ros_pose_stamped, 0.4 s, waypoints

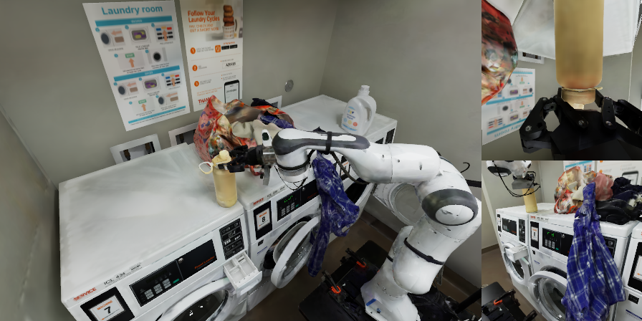R 618 388 233, 68 68 -27, -71 70 0, 70. Camera 13 742 752, 65 -48 -60, -59 -81 0
pose: {position: {x: 0.6180, y: 0.3880, z: 0.2328}, orientation: {x: -0.306, y: 0.737, z: 0.232, w: 0.557}}
gripper: {position: 0.0700}

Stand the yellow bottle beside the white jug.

pose: {position: {x: 0.6197, y: 0.3894, z: 0.2310}, orientation: {x: -0.310, y: 0.737, z: 0.234, w: 0.553}}
gripper: {position: 0.0293}
